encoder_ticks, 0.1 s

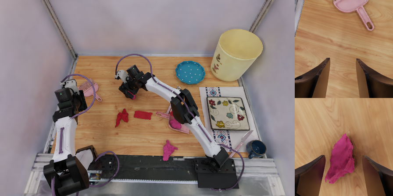R joints 45 148 130 -33 -16 -19, 417 154 41, 24 61 -75, 94 -35 1, 63. L joints 20 55 39 -24 4 3, 271 390 149, 73 19 -66, 26 -97 0, 43. Camera -166 12 966, 51 3 -86, 2 -100 -2
2557,3733,3530,1674,1868,1831,63,2270,2679,2492,1775,2091,2082,43

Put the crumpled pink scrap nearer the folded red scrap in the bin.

2559,3755,3503,1694,1869,1826,50,2270,2679,2492,1775,2091,2082,42
